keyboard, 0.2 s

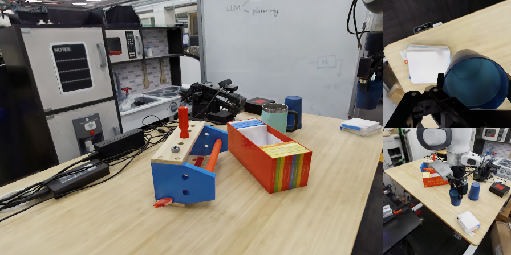R 563 180 755, 1 100 2, -88 2 -48, 73. Camera 360, -2 36 93, 100 5 0

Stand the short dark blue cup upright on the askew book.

> d23 f19 w27 x40
